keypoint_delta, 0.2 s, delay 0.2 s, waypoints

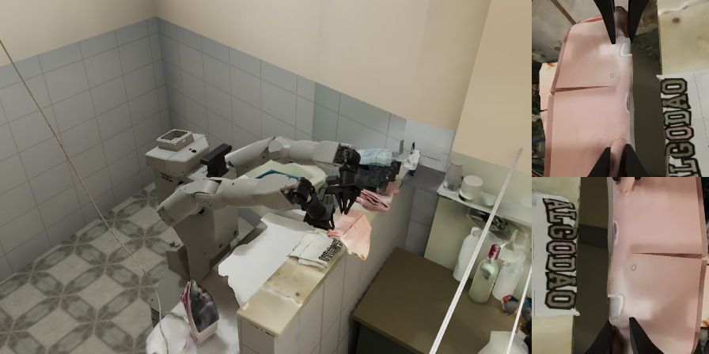R 223 1051 1227, 54 83 12, 77 -44 -47, 11. L 281 1048 1314, -14 60 -79, -75 45 48, 9. Base. Camera 1572, 0 56 83, 100 0 0

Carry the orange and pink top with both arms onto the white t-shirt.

R496503491509495493492504502 L498503489507496495492504503 B500500500
